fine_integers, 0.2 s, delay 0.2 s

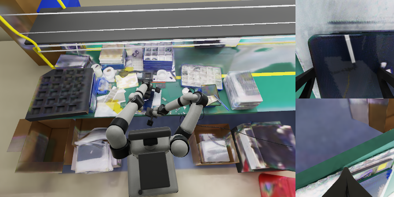R 332 -13 18, 22 38 -90, 25 87 43, 0. L 531 -30 27, -4 1 -100, -95 31 4, 90. Camera -181 13 1263, 47 -3 -88, -9 -100 -2
33209,-1312,1774,4417,28793,6314,0,53091,-2993,2677,18328,-25226,-541,8954

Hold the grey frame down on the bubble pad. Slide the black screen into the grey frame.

33697,-1071,2033,4197,28696,6518,0,51373,-2372,2406,18333,-25189,-489,8912
